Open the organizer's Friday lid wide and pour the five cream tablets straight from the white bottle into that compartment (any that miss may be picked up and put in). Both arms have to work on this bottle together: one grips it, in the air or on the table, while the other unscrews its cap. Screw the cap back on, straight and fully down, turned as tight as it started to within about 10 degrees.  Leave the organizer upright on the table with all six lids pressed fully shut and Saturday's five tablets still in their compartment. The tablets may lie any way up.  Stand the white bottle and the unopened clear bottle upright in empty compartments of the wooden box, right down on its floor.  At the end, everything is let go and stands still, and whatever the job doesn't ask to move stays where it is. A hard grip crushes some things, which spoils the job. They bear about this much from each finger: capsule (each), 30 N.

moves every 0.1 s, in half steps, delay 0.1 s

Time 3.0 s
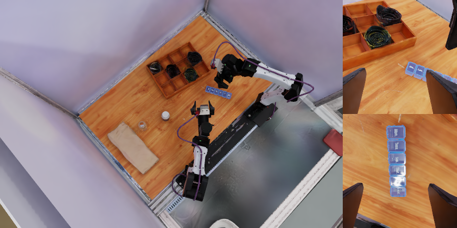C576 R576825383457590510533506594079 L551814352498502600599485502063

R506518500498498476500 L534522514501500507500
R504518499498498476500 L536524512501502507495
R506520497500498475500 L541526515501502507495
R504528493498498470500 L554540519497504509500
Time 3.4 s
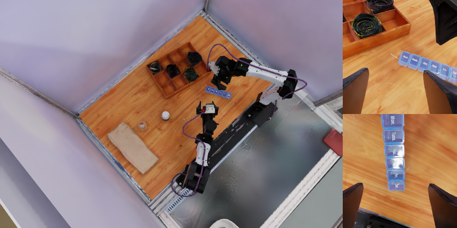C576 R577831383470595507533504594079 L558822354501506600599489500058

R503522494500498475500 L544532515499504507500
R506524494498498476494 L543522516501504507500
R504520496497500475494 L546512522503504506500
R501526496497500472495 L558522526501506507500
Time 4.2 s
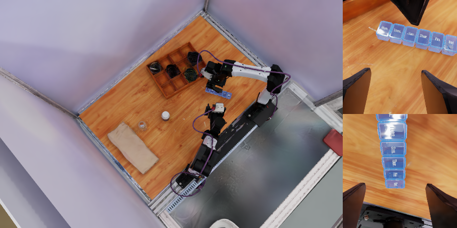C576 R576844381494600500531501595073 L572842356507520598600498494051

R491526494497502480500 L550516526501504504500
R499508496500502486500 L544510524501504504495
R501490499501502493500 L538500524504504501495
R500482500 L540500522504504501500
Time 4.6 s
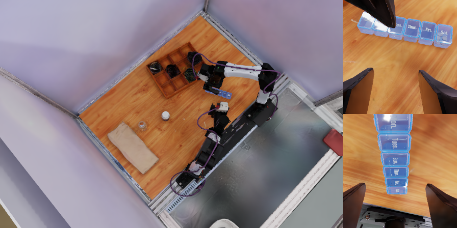C576 R575849381502600498531501595073 L578849358509525596600500490047

R500484500 L537504519
R501486499 L531498517504502501500
R501486499 L527492518506502500500
R501488499 L524486518506502500500
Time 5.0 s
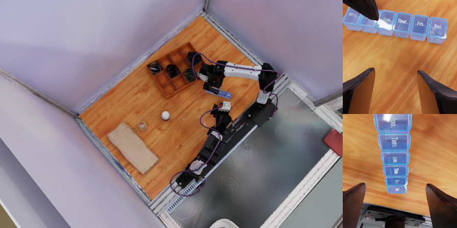C576 R575848381502600498531501595073 L582853359511528595599502488046

R503494497 L524488518506502500500
R504498499 L527492515
L526494514
L521492512
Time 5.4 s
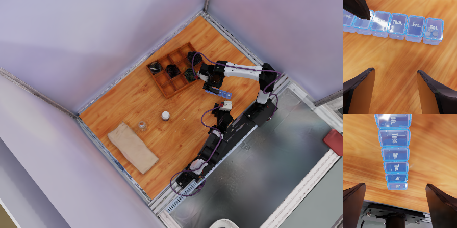C576 R576847380503600499532500595073 L584855359512529595599502487046

L517484514506500500500
L513476515507500499500
L513474515507500499500
L511478511507500499500
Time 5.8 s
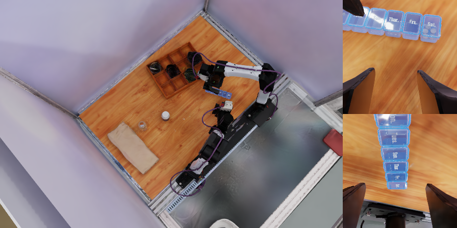C576 R576847380503600499532500595073 L585855360512529595599502487046

L511480511507500499500
L510482510506500500500
L507486507
L501492504
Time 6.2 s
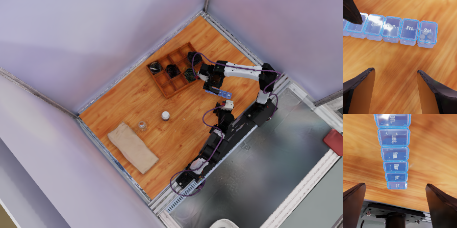C576 R576847380504600499532500595073 L586853361512527596599502487046

hold
hold
hold
R484526504503498506500 L504504507501498499485
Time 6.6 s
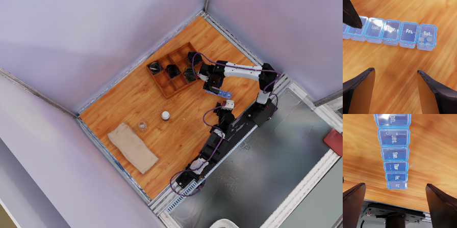C576 R576847380504600499532500595073 L586853361512526596599503487046

R470550507504498513500 L509508514503498497485
R472570506504498510500 L512516520501498499476
R486582500 L514520520501498499486
R497580497 L513518518501498499481
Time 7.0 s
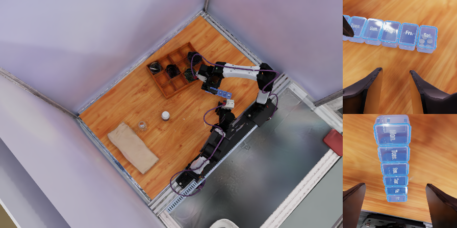C576 R573854381500600500531500595073 L587855363511527596599503488019

R504570496500500500500 L513514515501498499490
R504554496 L510510513503498497493
R507536496500500497500 L510508513
R515524493499500496500 L509510514
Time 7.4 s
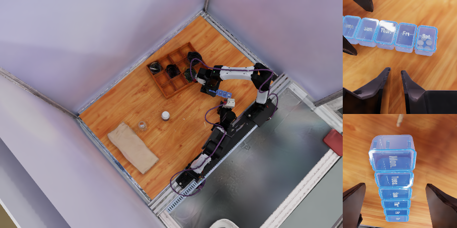C576 R573862381500600500531500595073 L588858365510526596599504488009

R518516493497500494500 L510510515500500497492
R520512491499500493500 L510510515500500497492
R518510493 L507508515
R518510493 L506510514
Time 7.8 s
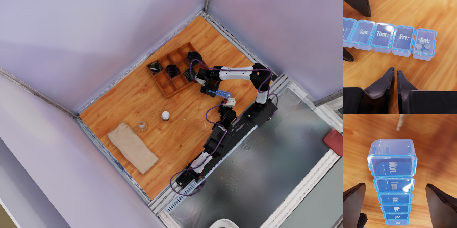C576 R573863381501600500531500595073 L590859368510525596599503489000

R518510493 L504512513
R518510493 L502512513
R514508494499500496460 L502512513
R508506497500500497460 L500510514
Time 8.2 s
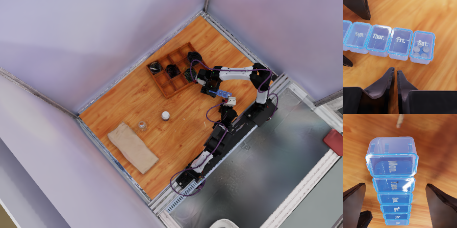C576 R575864380503600499531500595062 L591860369510526596599503489000

R504502499499500499467 L500508511
R501502499500500500490 L500506508
R501500499500500500490 L500504506
R501500499500500500491 L499502504
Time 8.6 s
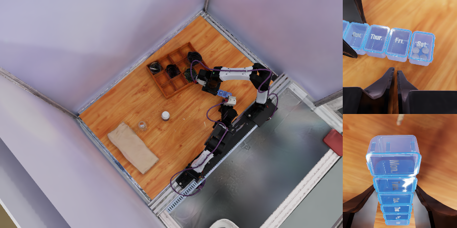C576 R575864380503600499531500595039 L591861370510526596599504489000

L499502504
L499502504
L499502504
L499502504
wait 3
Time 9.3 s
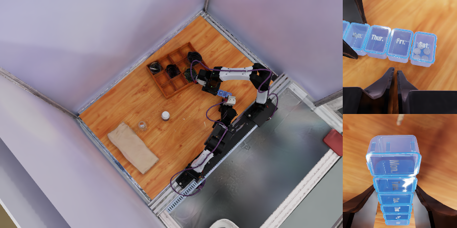C576 R575864380503600500531499595039 L591861370510526596599503489000

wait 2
L503502508499500501500
L506506517
L509506525
L505510527
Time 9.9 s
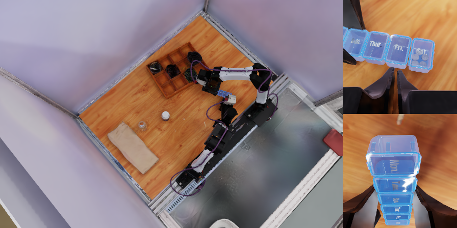C576 R575864380503600500531499595039 L592860373511524596599502488000

L500510517
L497500514
R497500494 L496492507
R497500494 L496488504499500501500
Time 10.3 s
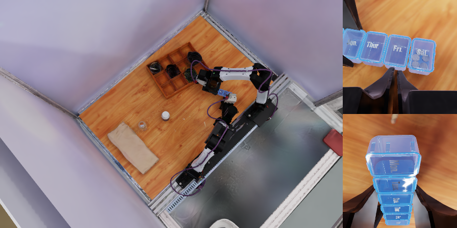C576 R576864381504600502530497595039 L593862374511527596599503488000

R497500494 L496478504
R497500494 L496470504
R497500494 L497458506
R497500494 L500446508504500499500
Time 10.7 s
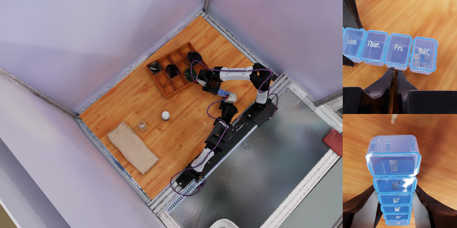C576 R576864381504600502531497595039 L592863374510529595599504488000

R497500494 L501446507
R497500494 L501448507507500496500
R496500496 L501450507507500496500
R496500496 L503452508507500496500
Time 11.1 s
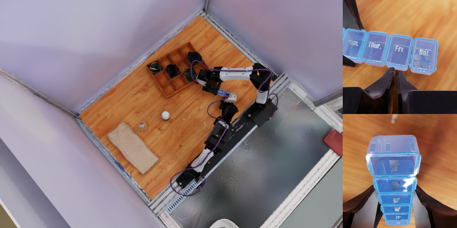C576 R576864381504600502531497595039 L592862374510530595599504488000

R496500496 L501452507507500496500
R497500497 L502452510507498496500
R497500497 L502454510508498497500
L503462508510498496500
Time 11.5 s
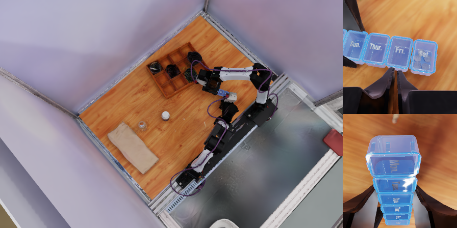C576 R576864381504600501531498595039 L592861374511531595599505487000

L504470510510500496500
L504474510508500494500
L503480508507500496500
L501490507
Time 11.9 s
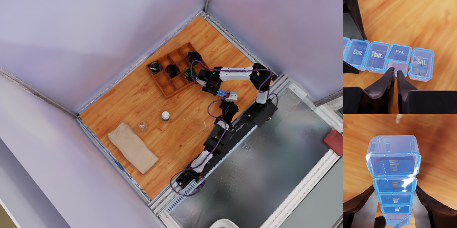C576 R575864380503600499531500595039 L593855376511525596599502488000

R500500506 L497514494
R500500506 L494534486490500507500
R500500506 L494540486489500509500
R500500506 L494538486489500509500
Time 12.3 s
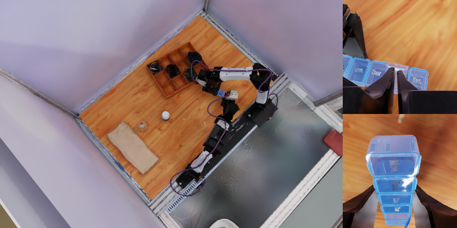C576 R575864380503600499532500595039 L593851377511521597599500488000

R500500506 L494538486490500507500
R500500506 L494536486490500507500
R500500506 L494532489492500506500
R500500506 L493528490492500506500
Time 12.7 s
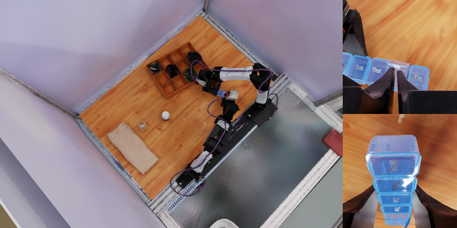C576 R575864380503600499532500595039 L593853376511524597599501488000

R500500506 L494522494494500503500
R500500506 L497516497
R500500506 L499510499
R500500506 L501506499
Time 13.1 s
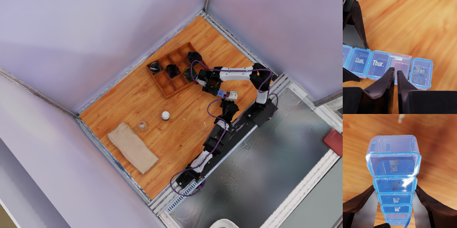C576 R575864380503600499532500595039 L592856375511526596599503488000

R499500504
R499500504
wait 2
L503494508499500501500
L506492514494500503500
L512484531494500503500
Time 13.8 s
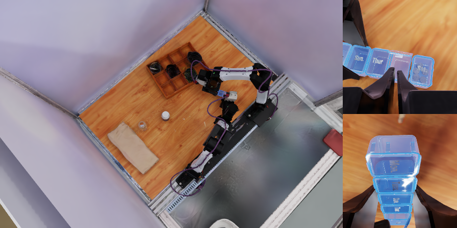C576 R575864380503600499532500595039 L592857375510528595599503488000

L519474544
L519468546
L513476541
L509484534501502499500
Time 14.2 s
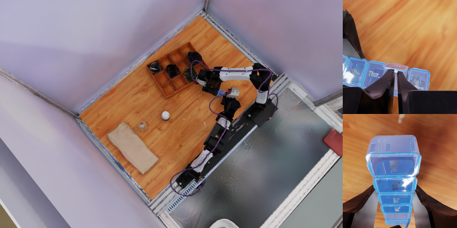C576 R575864380503600499532500595039 L594855380510529595599504488000

L510482532
L512478531
L512474531506502497500
L513470532508502497500
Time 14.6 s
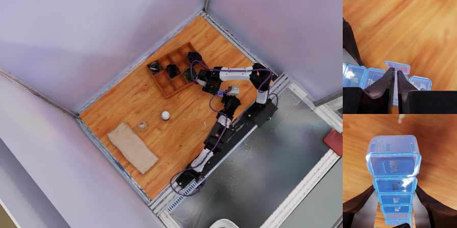C576 R575864380504600499532500595039 L595855383510530595599504488000

L513472532508500497500
L512474528508500497500
L510472524506500497500
L507472518506502497500
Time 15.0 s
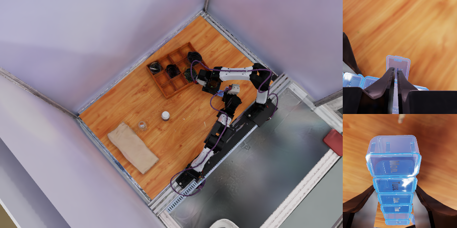C576 R575864380504600499532500595039 L596855385510529595599503489000

L506472517506502497500
L506474517506502497500
L506474517506502497500
L506476514
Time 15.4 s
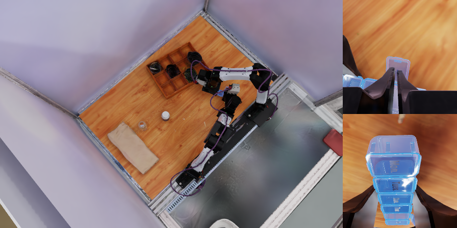C576 R575864380504600499531500595039 L596853386510528596599503489000

L503484508
L501496501
hold
hold
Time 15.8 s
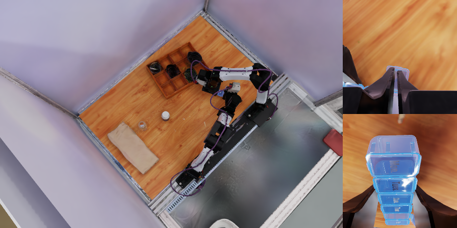C576 R575864380504600499531500595039 L596852387511526596599502488000

L483494475494496503500
L467490451487494504500
L451486427482492504500
L451476430484492504500
R500500500500500500523 L451464430486492500514
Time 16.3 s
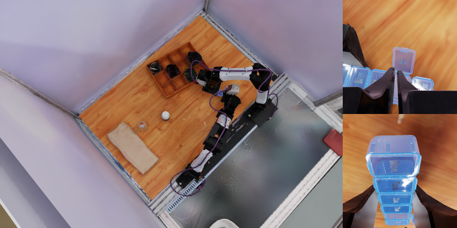C576 R575864380504600499531500595039 L592852380509534594599506488000

R500500500500500500523 L447468429484492499506
R500500500500500500519 L437484413479492499505
R504496496 L448492430482492499500
R510490493496502496500 L445492433480494497507
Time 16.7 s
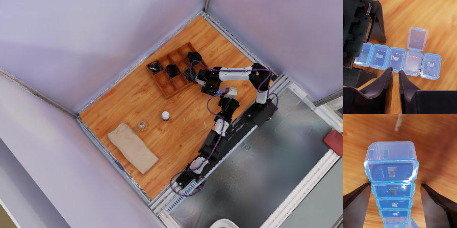C576 R574865381503600501531498595061 L585846371507539592599506490003

R515488490494502494500 L444498431475496497508
R518484490494502494500 L430506417467498499506
R515484490494502494500 L443504433475498497500
R515470490494502494500 L443504436473500496511
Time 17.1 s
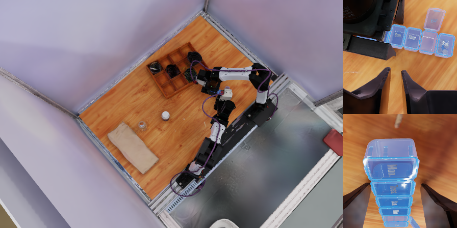C576 R575865380504600500531499595061 L576842363506547588599505491010

R514456489494502494500 L438512434467500496511
R514444489494502494500 L424518426462500496509
R511436489494500503506 L413510426465498496513
R508430489494500509506 L416506426466500498513
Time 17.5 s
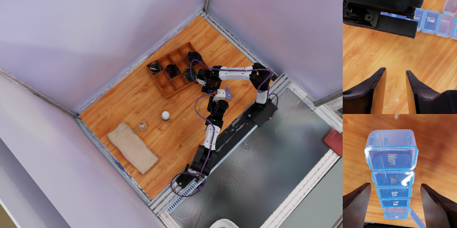C576 R575861381506600500531499595062 L565840358506557582600502492024

R506424489493498516500 L418508426466502498509
R503438489495498514500 L447516437472504500500
R503438491495496520515 L448512444475502500511
R506436494496494524515 L446502450479500502511
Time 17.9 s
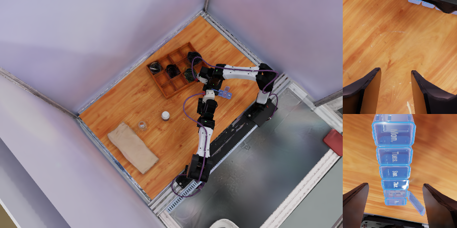C576 R575854380500600501529499596070 L553839351504565575600500495035

R508426497498492528510 L429492453480496500508
R511440497496494524500 L440486464487494502500
R514464491493496513500 L440478470492492500509
R517490486492498503500 L442478471494492500509
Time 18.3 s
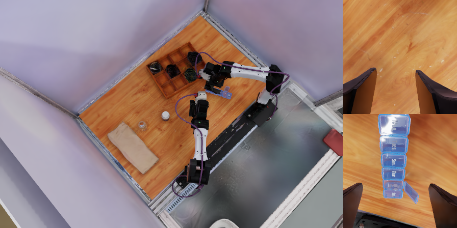C576 R574844382486599503526500597081 L543839346500571570600500500045

R518504484490498496500 L427478468494490500507
R518504484490500496500 L440480475497490500500
R518504484490500496500 L442478477499488501508
R515504487491500497500 L440480475501486501508
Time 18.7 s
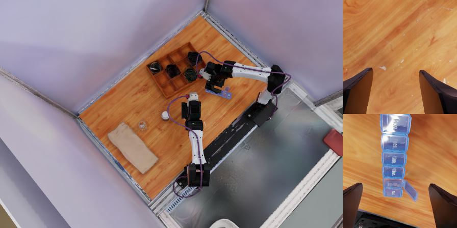C576 R575844381487599501525502597081 L532837343495573568600500507053

R513500490 L426480473501482501506
R507498496 L439482477503484503500
R501494499 L442486474501482501506
R499494501 L442492471501482501506
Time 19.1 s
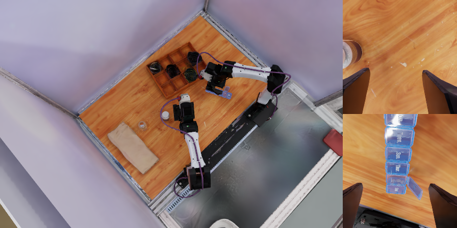C576 R576845380489599498525505597081 L521834340487572569599501517060

R499494501 L429494467501476501500
R499496501 L437496470501480501500
L453502471500484500506
L463508472497488500506
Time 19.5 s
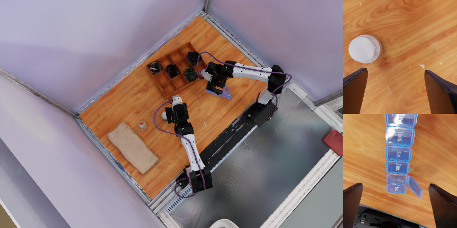C576 R576844380488599498525505597081 L509832337478570568596501529066

L467510474497488500505
L469510472497488500500
L477510475497490500500
L483510478497492500500
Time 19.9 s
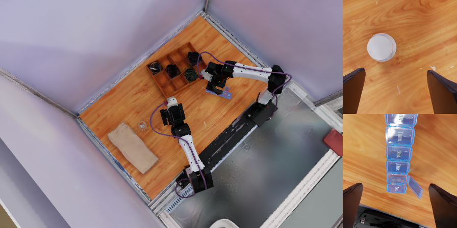C576 R576844380488599498525505597081 L504832336474570567594502535070

L487510479496494499500
L487510479496494499500
L487510479496494499500
L487508482499494499500
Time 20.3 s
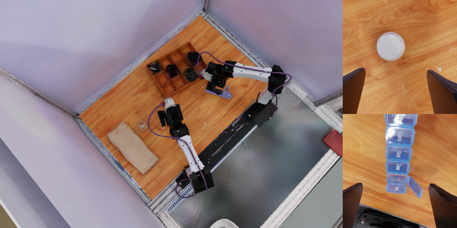C576 R576844380488599498525505597081 L501832334472570565592502538070

L493508485
L498508487
L504508490
L507508490
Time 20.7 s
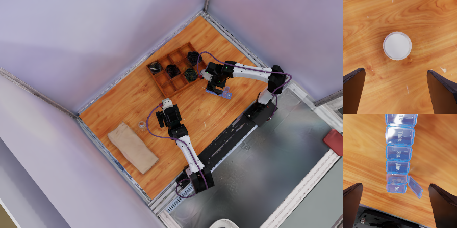C576 R576844380488599498525505597081 L499832333470570565592502540070

L507508490
L507508490
L507510490
L504510493
L503508497
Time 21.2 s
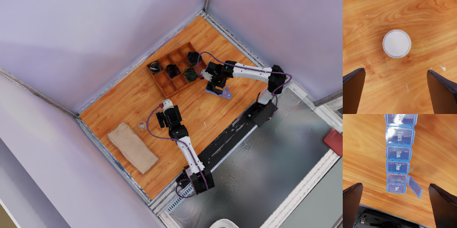C576 R576844380488599498525505597081 L500833332471570565592501540070

hold
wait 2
L489512526506500503500
L479522544510500504500
L477524550511500506500
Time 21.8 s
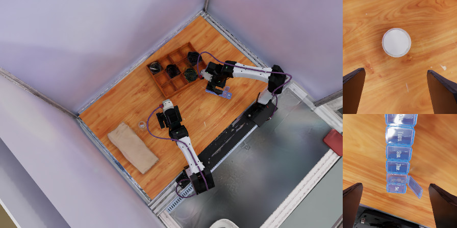C576 R576844380488599498525505597081 L499834334470569566592501540070

L478534546507500504492
L482530538506498503492
L483528534503498503494
L486522526
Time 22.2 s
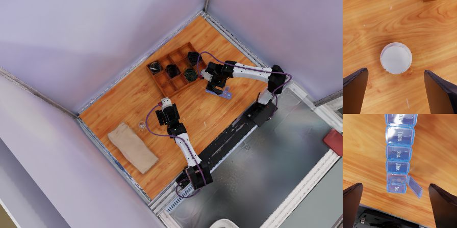C576 R576844380488599498525505597081 L497839339470568567592501540063

L489522517500498500500
L492520511499498499500
L493522510
L494528509496498499500
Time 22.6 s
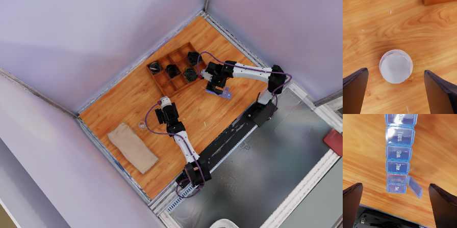C576 R576844380488599498525505597081 L496842340470569566592501540063

L494528506496500499500
L494528506494498497500
L496522504
L496516504
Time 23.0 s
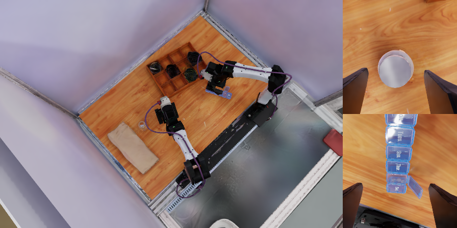C576 R576844380488599498525505597081 L496845340471571565592501540063

L496510504
L496506504
L496506504
L496506504
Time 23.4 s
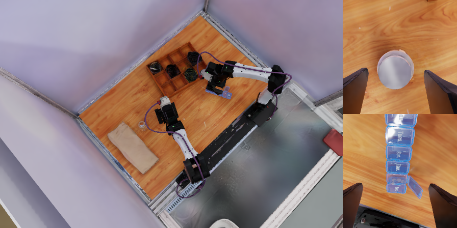C576 R576844380488599498525505597081 L496846341471571564592501540063

L497504503
L497500503
L497496503
L497496503
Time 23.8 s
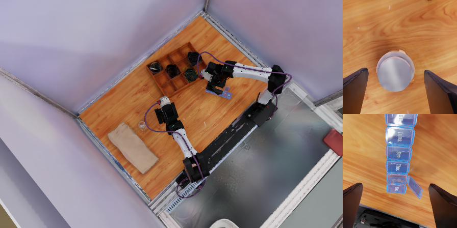C576 R576844380488599498525505597081 L496846341471571564592501540063

L499496501
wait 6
R491492497499496516500 L499496501
R484482493499490533500 L499492501
R480474489499486547500 L499494501501500501464
R474462486499482555500 L499494501501500501464
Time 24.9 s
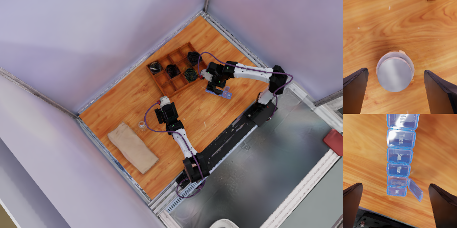C576 R576843379480598498523507597081 L496846341471571564592501540053

R466460486499480558500 L504464501505502486474
R463464486498478557500 L510434501511504472490
R469478489496482541500 L511434503511504472490
R469476489498480542500 L527436507515506464490
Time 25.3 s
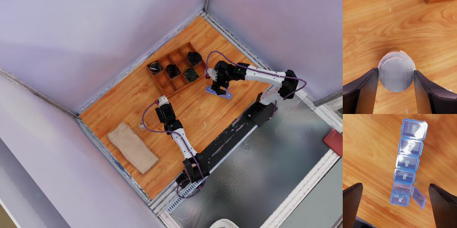C576 R574838377456590496514511598081 L494841342475571566591494542038

R467472488498478548500 L547450509516508457490
R470468485498478554500 L560458513519508449490
R467458485499476558500 L560456519523506445490
R462454485499476561500 L562460522526506442490
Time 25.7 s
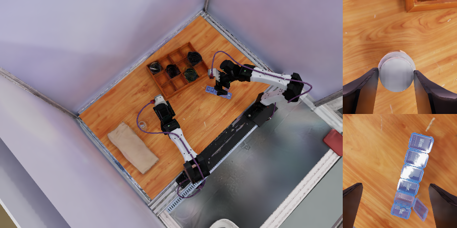C576 R572835376440580492505514599081 L498835344488569572588473540038

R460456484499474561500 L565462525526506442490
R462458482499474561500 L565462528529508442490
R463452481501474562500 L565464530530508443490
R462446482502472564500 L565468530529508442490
